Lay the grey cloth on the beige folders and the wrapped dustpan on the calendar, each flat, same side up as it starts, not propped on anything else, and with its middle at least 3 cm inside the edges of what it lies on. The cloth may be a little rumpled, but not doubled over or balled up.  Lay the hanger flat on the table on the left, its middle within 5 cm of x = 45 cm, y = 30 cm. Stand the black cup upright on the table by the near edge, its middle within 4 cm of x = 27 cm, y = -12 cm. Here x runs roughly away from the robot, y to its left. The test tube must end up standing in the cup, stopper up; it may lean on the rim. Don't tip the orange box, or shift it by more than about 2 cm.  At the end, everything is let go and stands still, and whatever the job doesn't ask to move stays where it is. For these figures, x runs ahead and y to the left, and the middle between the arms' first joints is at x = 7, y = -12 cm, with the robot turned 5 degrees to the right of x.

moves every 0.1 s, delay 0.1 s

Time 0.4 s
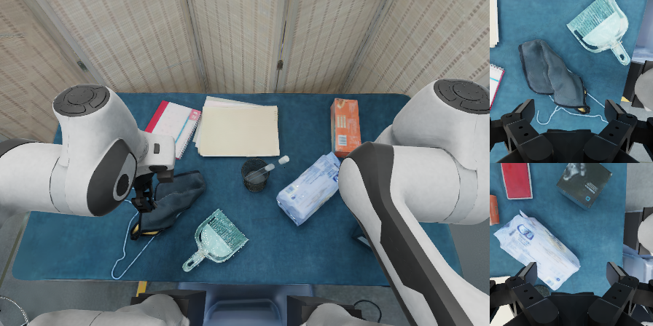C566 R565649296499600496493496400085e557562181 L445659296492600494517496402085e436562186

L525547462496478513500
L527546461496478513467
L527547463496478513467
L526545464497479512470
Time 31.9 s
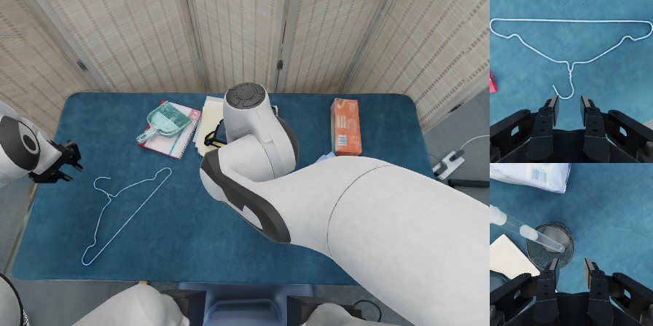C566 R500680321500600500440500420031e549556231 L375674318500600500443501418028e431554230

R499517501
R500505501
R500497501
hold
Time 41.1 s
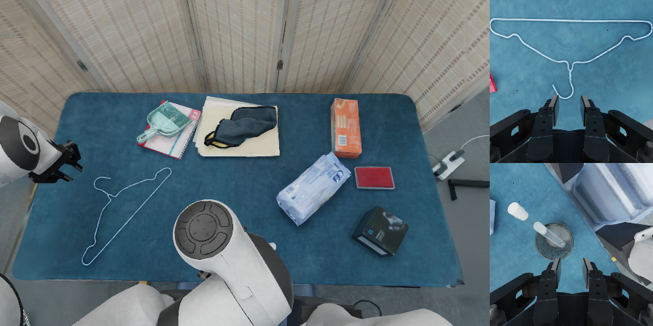C566 R488661262500600500439500420028e565564176 L375674318500600500443501418028e431554230

hold
hold
hold
hold
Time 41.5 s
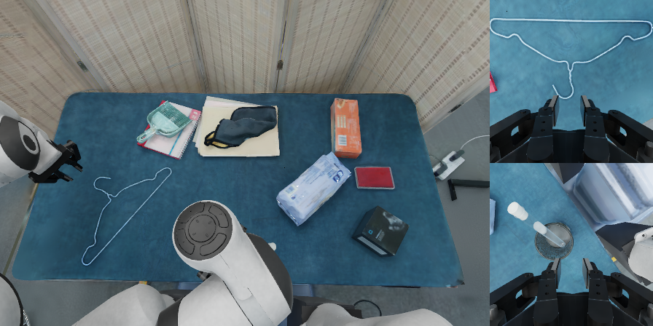C566 R488661262500600500440500420028e565564176 L375674318500600500443501418028e431554230

hold
hold
hold
hold
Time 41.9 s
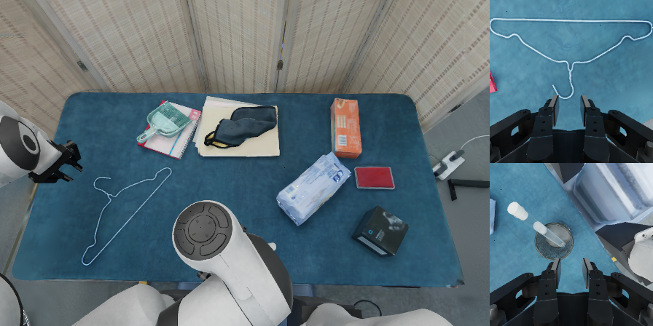C566 R488661262500600500440500420028e565564176 L375674318500600500443501418028e431554230

hold
hold
hold
hold
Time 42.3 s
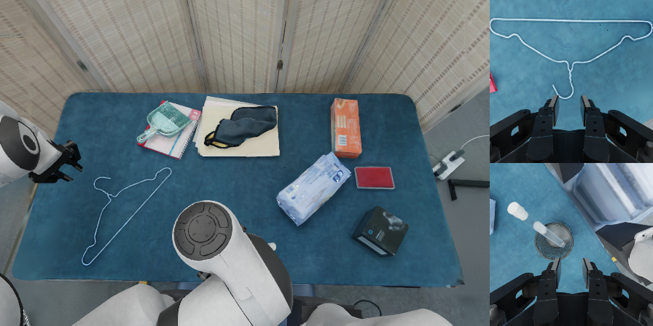C566 R488661262500600500440500420028e565564176 L375674318500600500443501418028e431554230

done
